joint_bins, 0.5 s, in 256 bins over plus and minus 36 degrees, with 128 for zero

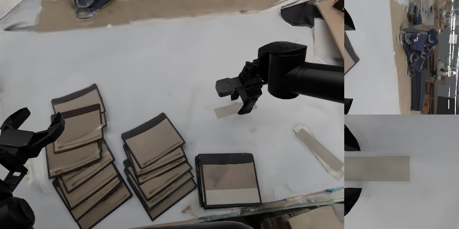R joints 67 -134 -46 -91 -29 24 56, 504 -305 25, 1 0 -100, 99 14 1, 57. L joints -1 9 28 -148 -1 70 -46, 474 322 207, 93 -28 -25, -28 -96 2, 94. Camera 149 4 720, 45 -6 -89, -14 -99 0

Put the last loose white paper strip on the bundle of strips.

136 125 128 133 128 126 123 157 128 128 128 128 128 128 128 255
